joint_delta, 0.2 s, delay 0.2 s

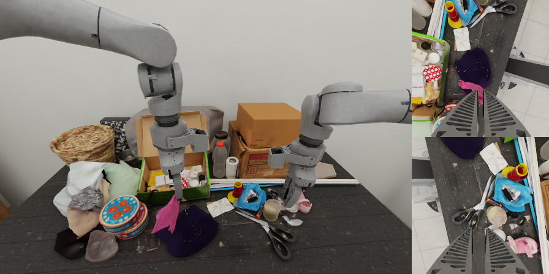R joints 34 -69 -110 -131 25 -70 63, 271 -260 169, 0 0 -100, 98 -18 0, 28. L joints -55 37 117 -118 -106 74 -8, 237 107 242, -2 -3 -100, -95 -30 3, 10. Base. Camera -118 26 649, 86 0 -50, 0 -100 1

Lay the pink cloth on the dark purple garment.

R500500500500500500500501 L571381589572430377639494 B500500500
